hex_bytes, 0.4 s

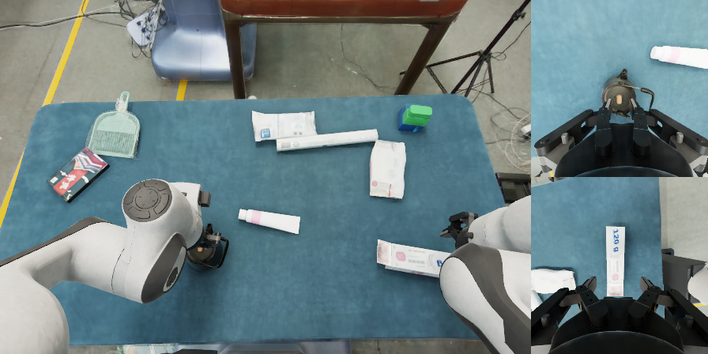R 372 683 103, 1 100 1, -17 1 -98, 80. L -168 762 144, 1 100 0, 100 -1 -7, 32. Camera 864, -1 92 38, 100 1 0

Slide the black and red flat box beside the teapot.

8008008008008008000FBA453C77B08047F8542A12
